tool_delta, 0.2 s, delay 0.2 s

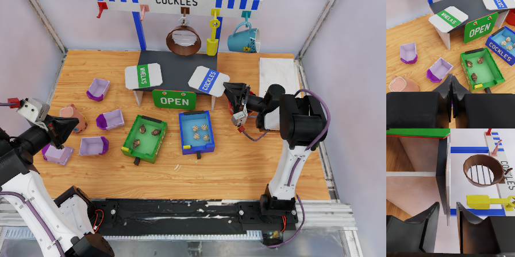R 134 727 547, -96 0 29, 0 -100 0, 26. L -332 594 327, 50 21 84, 86 1 -52, 0. Camera 855, 1 89 46, 100 -2 0

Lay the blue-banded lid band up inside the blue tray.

R493500501500499500497 L500500500
